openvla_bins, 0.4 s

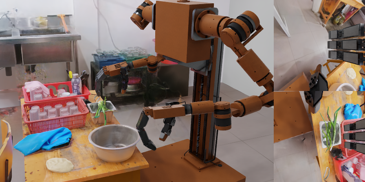R -125 -1 2040, 31 92 23, 70 -6 -71, 111, tips -130 -33 146, -220 -158 113, -197 -190 110, -171 -217 97. L 90 209 1339, 20 96 19, -63 27 -73, 43, tips -136 60 127, -139 111 128, -112 135 126, -88 160 115. Base. Camera 913, 0 -94 -34

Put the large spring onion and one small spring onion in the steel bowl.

109 156 125 128 134 128 248 128 128 128 128 128 128 128 128 128 128 128 128 128 128 128 128 128 128 88 128 128 128 128 128 128 128 128 128 128 128 128 128 128 128
